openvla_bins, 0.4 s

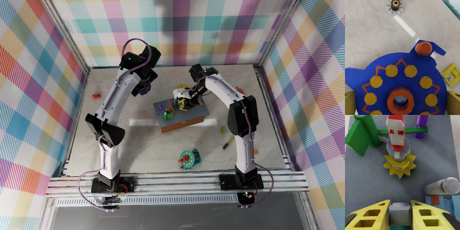R 45 -47 976, -60 54 59, -29 -84 47, 18. L -142 -143 866, -19 6 98, 70 -70 18, 83. Camera 959, -1 -49 -87

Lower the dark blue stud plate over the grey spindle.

128 128 128 129 128 128 0 128 128 128 128 128 128 107
